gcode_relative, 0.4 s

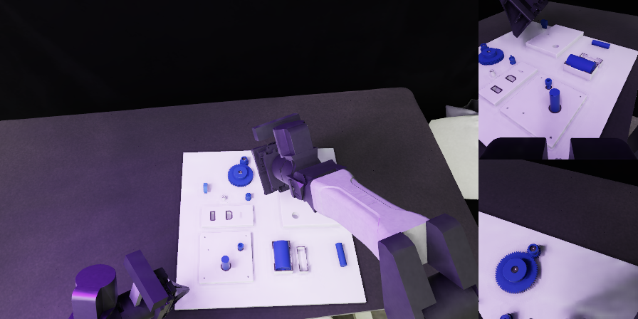R 468 -124 68, 69 17 -70, 27 -96 4, 50. L 242 93 54, 45 -79 -41, -87 -50 0, 0. Camera 14 7 814, 57 -6 -82, -11 -99 0

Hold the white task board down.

T1 G91 G1 X-1.7 Y34.8 Z-17.2 A-1.2 B9.0 C3.6 S50.1
